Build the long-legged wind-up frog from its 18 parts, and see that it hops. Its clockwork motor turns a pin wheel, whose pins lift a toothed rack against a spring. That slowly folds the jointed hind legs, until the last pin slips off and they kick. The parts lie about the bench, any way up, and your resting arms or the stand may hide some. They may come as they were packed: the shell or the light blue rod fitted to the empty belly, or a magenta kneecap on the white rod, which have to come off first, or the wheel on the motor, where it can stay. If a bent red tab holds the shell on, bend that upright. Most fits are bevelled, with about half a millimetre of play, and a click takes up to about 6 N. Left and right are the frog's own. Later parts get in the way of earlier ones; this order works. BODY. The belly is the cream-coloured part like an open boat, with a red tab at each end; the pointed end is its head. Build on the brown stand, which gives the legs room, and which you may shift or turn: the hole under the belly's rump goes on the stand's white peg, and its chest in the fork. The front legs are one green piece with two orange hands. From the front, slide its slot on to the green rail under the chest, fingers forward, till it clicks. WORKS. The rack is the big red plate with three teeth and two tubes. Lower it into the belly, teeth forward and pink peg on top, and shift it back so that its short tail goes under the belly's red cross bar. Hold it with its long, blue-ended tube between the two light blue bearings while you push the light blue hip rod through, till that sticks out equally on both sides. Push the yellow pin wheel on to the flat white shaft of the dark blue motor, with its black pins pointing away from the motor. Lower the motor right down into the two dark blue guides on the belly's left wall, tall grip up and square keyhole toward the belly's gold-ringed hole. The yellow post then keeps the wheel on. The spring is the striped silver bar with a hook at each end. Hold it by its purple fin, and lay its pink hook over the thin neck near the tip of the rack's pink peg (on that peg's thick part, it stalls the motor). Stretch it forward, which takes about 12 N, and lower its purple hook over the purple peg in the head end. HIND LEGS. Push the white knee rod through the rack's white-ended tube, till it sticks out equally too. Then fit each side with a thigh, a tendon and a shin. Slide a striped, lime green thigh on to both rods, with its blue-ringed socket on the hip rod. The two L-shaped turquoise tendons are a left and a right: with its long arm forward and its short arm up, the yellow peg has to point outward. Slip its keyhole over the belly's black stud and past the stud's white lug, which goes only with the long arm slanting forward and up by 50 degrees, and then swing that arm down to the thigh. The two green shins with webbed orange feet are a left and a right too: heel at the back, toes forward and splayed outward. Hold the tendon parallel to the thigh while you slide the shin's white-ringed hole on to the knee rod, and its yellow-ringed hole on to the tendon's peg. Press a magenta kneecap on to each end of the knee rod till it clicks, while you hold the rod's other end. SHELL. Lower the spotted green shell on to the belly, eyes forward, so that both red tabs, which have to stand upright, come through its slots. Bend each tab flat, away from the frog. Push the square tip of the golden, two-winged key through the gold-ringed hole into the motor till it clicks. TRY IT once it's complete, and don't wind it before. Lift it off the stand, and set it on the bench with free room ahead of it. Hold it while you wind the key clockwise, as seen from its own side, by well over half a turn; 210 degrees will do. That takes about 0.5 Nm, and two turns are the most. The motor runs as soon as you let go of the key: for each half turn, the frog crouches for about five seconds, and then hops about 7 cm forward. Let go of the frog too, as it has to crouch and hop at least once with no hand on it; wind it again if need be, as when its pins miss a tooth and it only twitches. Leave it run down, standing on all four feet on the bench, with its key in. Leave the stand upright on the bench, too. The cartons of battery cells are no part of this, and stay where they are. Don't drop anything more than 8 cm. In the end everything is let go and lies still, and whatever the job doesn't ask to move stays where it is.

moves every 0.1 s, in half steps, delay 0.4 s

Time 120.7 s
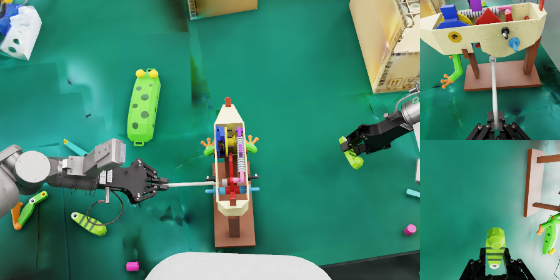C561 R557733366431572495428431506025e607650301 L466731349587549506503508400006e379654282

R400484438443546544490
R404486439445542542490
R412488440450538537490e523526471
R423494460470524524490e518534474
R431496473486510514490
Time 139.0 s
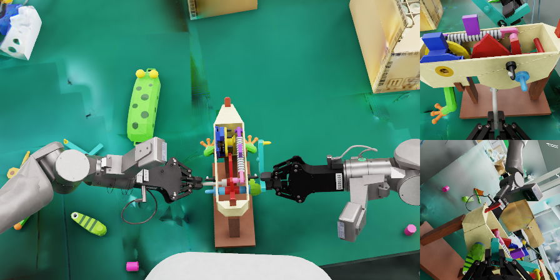C561 R512709341402518506488415551010e617650289 L483731349587549507503508400006e384656288

hold
R498500500
R494502499
R492502499
R492502497
R494500499
R492500499
R492500501
R492500499
R490500498
R490500498
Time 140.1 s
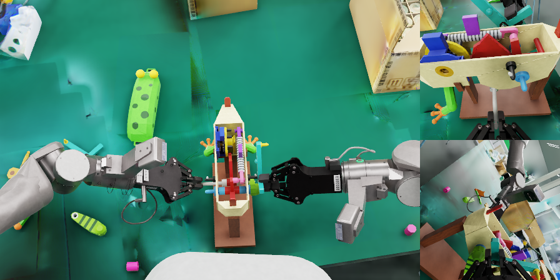C561 R511710340402518506487415551010e617650290 L483731349587549507503508400006e384656288

R492500499
R494500499
R492500499
R490500498
R490500498
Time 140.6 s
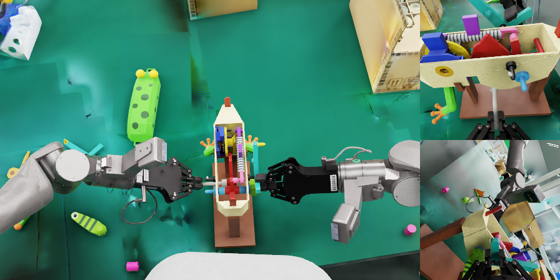C561 R509710340402518506488415551010e616650290 L483731349587549507503508400006e384656288

R490500498
R494500499
R496500497
hold
hold
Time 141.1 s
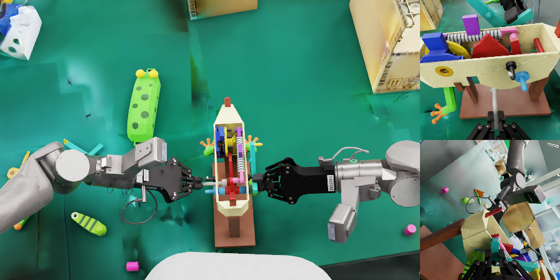C561 R508710340402518506488415551010e616650291 L483731349587549507503508400006e384656288

hold
R498496502469500501491
R499492504439500503491
R501494506431498499491
R501496506430496497491
R501496508428496495491
R501496508424496496491e479498521
R500498510420496496491e490522511
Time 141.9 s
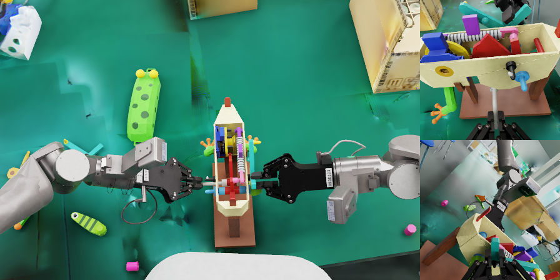C561 R507708341402517501490439578010e613647295 L483731349587549507503508400006e384656288

R500496510415498499491
R500498510423500500491
R498502510430498497491
R498504510428498497491e485538508
R498504510427498499491e487542506
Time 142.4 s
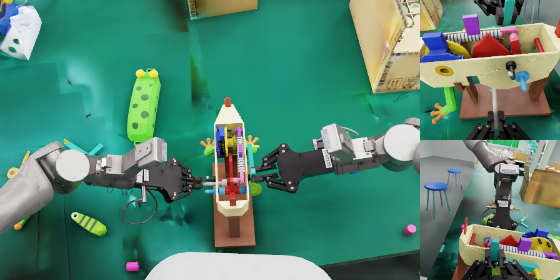C561 R507707343402517489487494599010e607645301 L483731349587549507503508400006e384656288

R498506510427500501491
R499508508429498499491
R499506504460498498491
R500502502490500500491
hold
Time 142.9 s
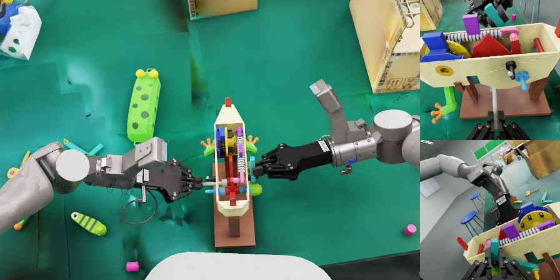C561 R508708346402507480488559580010e603652304 L483731349587549507503508400006e384656288

hold
hold
hold
R500500498 L498502502
hold
